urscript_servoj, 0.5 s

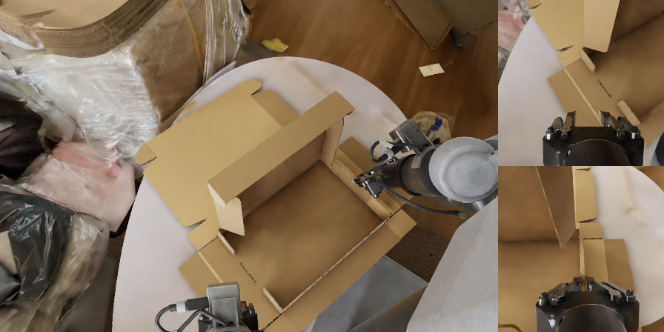R joints -93 46 -4 118 65 -11 57, 218 -240 56, 46 -12 -88, -26 -97 0, 7. L joints 31 -29 58 -116 -59 30 -22, 280 130 76, 30 -32 -90, -73 -68 0, 40. Camera 171 215 850, 28 -38 -88, -81 -59 0
servoj([-1.6299, 0.8019, -0.0739, 2.0618, 1.1281, -0.1849, 0.9874]) # right
rq_move(235) # right
servoj([0.5472, -0.5101, 1.0118, -2.0171, -1.0211, 0.5265, -0.3804]) # left
rq_move(138) # left

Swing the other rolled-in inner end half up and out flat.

rq_move(255) # right
servoj([0.2114, -0.6637, 1.3436, -1.9821, -0.4060, 0.5151, 0.2853]) # left
rq_move(163) # left
